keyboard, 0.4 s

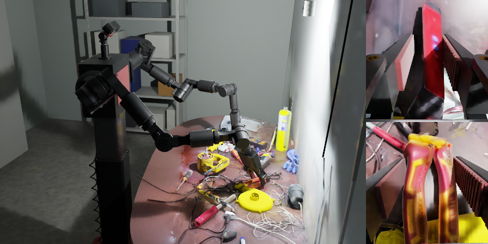R 367 873 1557, 37 87 32, 63 2 -78, 51. L 331 886 2011, 13 99 -4, -29 0 -96, 31. Camera 904, 0 34 94, 100 0 0

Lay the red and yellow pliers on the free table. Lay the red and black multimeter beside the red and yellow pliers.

R> a1 r26 x41 L> d9 r12 s1 x31
